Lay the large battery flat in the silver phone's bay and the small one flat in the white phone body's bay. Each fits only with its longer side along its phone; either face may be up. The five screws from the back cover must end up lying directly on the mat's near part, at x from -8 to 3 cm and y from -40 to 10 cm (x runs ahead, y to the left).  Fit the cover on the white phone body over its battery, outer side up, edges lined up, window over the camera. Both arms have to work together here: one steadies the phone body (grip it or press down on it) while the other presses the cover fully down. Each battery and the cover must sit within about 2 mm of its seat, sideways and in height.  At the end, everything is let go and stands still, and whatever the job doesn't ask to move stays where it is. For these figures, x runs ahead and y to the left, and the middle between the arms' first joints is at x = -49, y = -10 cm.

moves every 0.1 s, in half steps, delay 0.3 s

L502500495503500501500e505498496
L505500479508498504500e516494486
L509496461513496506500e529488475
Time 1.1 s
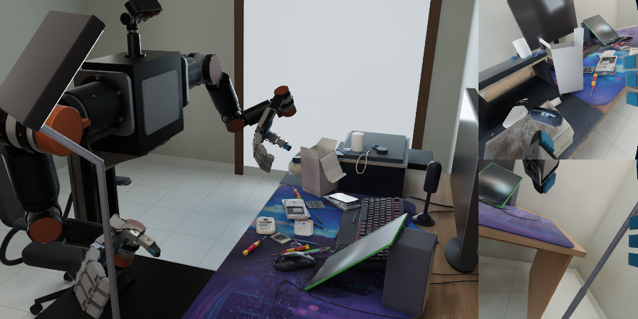C520 R439664501588536468543469585142e364657546 L545662717587537467464499407144e494646771

L513492447520496508500e544480463
L515482437525494506500e554470455
L518470432528492501500e560462448
L517460436530490495500e560454448
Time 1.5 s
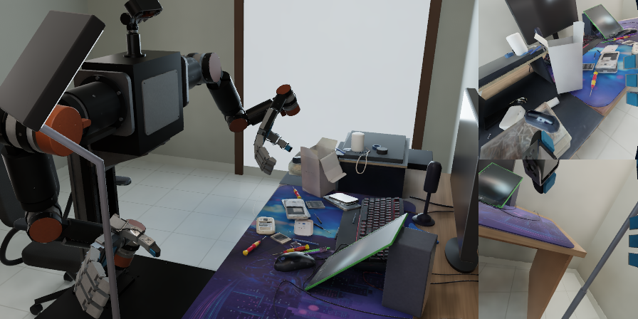C520 R439664501588536468543469585142e364657546 L546662710585545474467507406145e499643766

L517450441531488491500e558446449
L516444445527486486500e553442453
L513446455522486484500e543446461
L511450466517488483500e535450468
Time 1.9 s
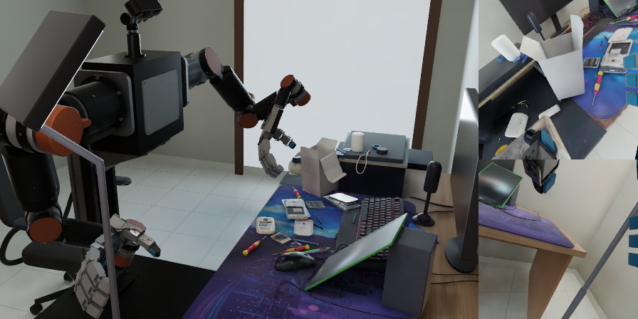C520 R439664501588536468543469585142e364657546 L550655696587549494476530408144e511634756

L508458476514490484500e526460478
L503474486507494489500e514474486
L502490495e505492496
hold
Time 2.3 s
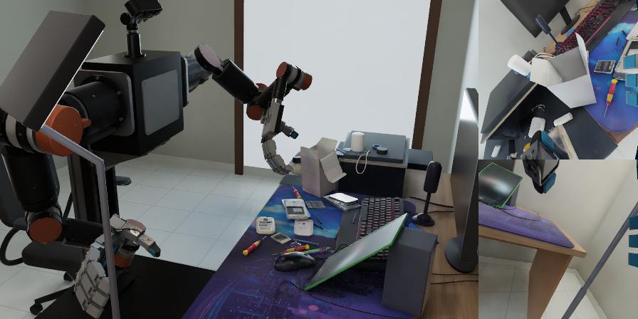C520 R439664501588536468543469585142e364657546 L552645689592538510490545411144e518625749

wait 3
L501500497500496500500e501500496
L502506495501490502500e498504488
L504512488503482503500e496508476
L506518481503472503500e493510464
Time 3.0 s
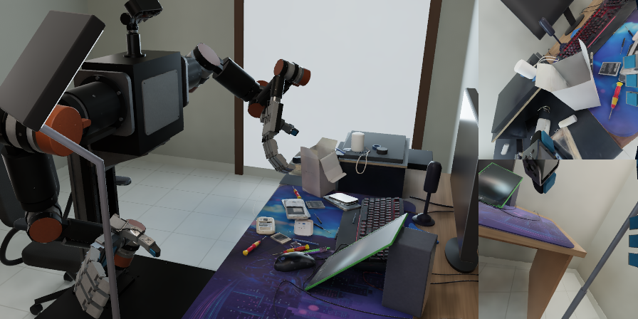C520 R439664501588536468543469585142e364657546 L552644688592537512493546411144e519623747

L506520475501464504500e489514457
L504524471501460504500e486516450
L500524464501458504500e484516444
L495524462499452504500e480514439
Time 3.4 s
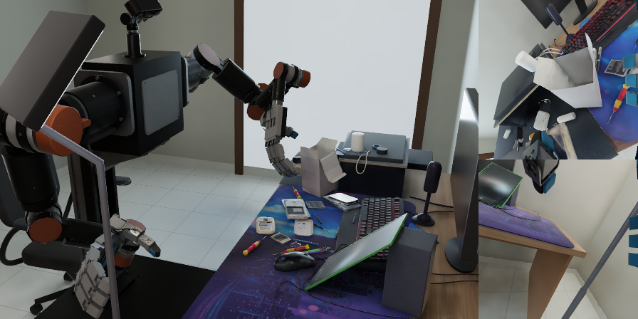C520 R439664501588536468543469585142e364657546 L554647685587538531511548413144e518625740

L491522457499452504500e477512436
L486520456499452504500e474510435
L484516455498454501500e471508438
L481512454496456499500e470506441
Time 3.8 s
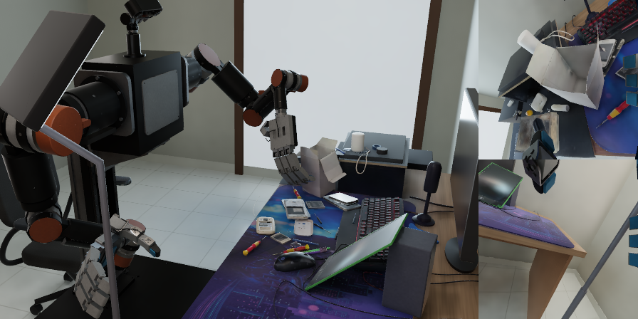C520 R439664501588536468543469585142e364657546 L553652677569541560539549422144e514628728

L481508458496460499500e472502446
L483506459496464499500e473498450
L484504463496470499500e475498456
L485502471497476499500e479498465
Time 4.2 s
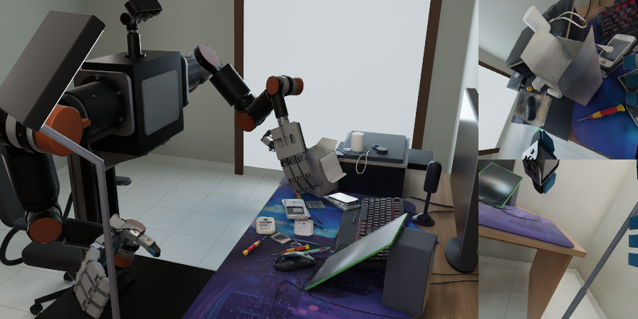C520 R439664501588536468543469585142e364657546 L550655668544542579564548439144e508629715

L490500478497482499500e485498476
L495500485497490499500e491498486
L496500495e496500495
hold
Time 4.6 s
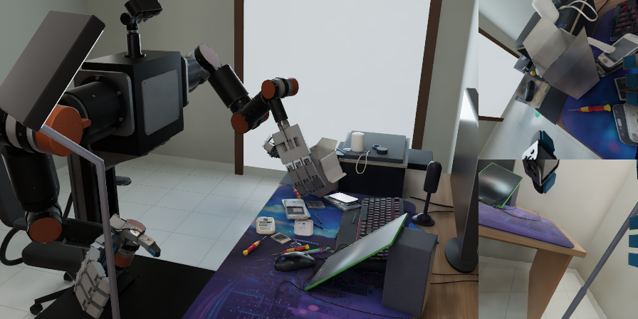C520 R439664501588536468543469585142e364657546 L547656662528544585575546452144e504629708

hold
hold
hold
L502500499
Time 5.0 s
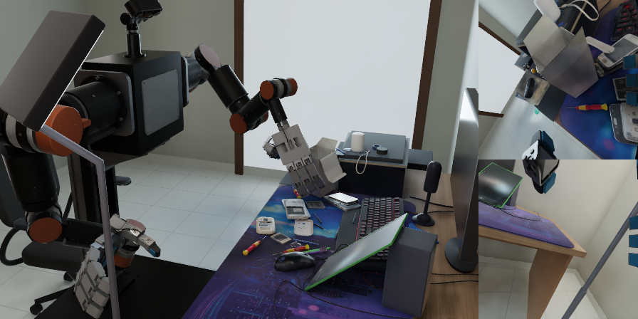C520 R439664501588536468543469585142e364657546 L547656661527544585575546452144e503629707

L503502501
L503502503
L503504503
L503504503e514496516
L503502503e517494517
L506500504
L503502503
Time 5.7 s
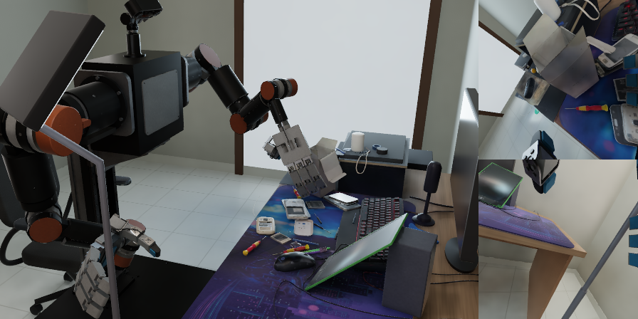C520 R439664501588536468543469585142e364657546 L547657662527545585575546452144e503629708

L503504503
L503504503
L503502503
L503502501e510494511
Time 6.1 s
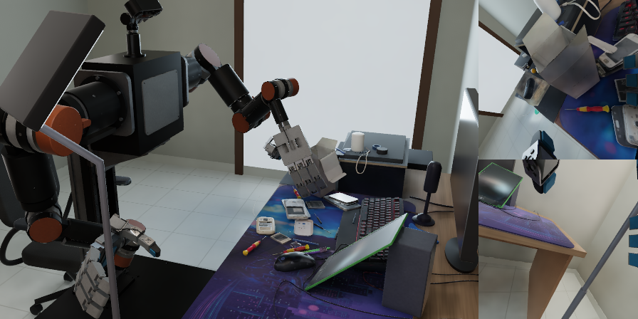C520 R439664501588536468543469585142e364657546 L548657662527544585575545453144e505628710

L503504501e511494513
L504502505
L503502503
L503502503
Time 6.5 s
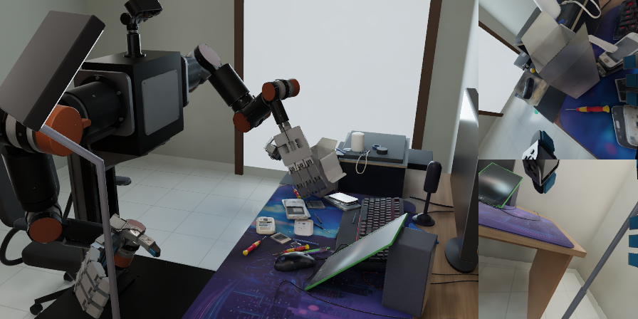C520 R439664501588536468543469585142e364657546 L548658663527545585575546452144e506628711

L503502503
L503504503
L503504503
L503502503
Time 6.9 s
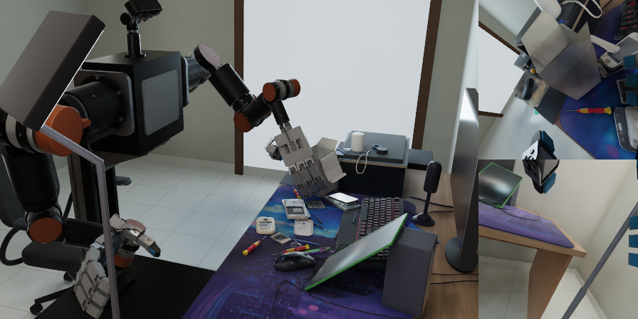C520 R439664501588536468543469585142e364657546 L549658663527544585575545453144e507628712

L503502503500498500500
L503504503
L503504503
L503502503e508496510
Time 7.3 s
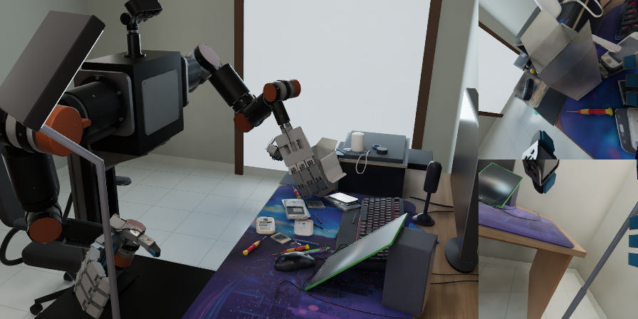C520 R439664501588536468543469585142e364657546 L549659664527545586576545453144e507628713

Le508496510
L503502503
L501504504
L501504504
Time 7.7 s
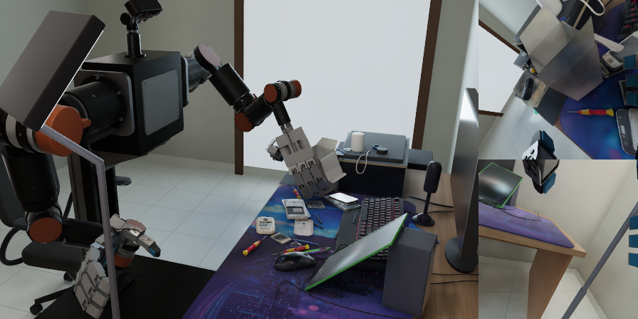C520 R439664501588536468543469585142e364657546 L550659665526544586576546453144e507628714

L503502503
L501502502
L501504502
L503504503
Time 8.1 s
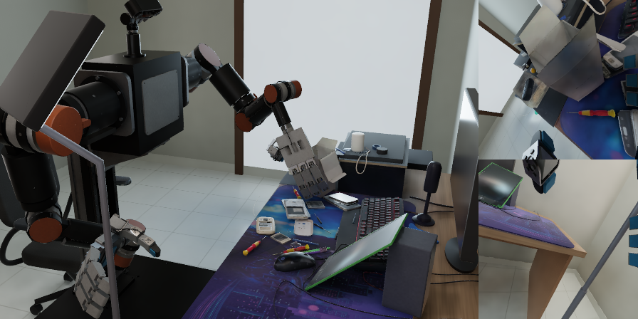C520 R439664501588536468543469585142e364657546 L550660665526544586576546453144e508628715

L501502504
L501502504
L503504503
L503504503
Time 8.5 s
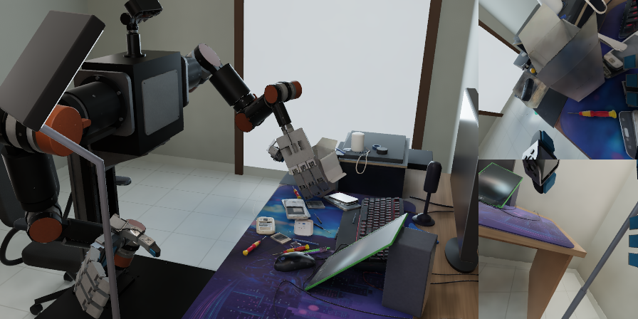C520 R439664501588536468543469585142e364657546 L551660666526544586576545453144e508629715

L501504504
L501502504
L501502504
L501504504
